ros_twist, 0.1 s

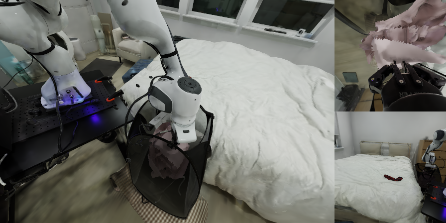R 280 -550 112, 0 -5 -100, 97 23 -1, 24. Camera 46 -698 637, 47 48 -74, 78 -62 9

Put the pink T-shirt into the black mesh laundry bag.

twist: {linear: {x: 0.001, y: -0.008, z: 0.109}, angular: {x: 0.07, y: -0.16, z: 0.10}}
gripper: {position: 0.000}
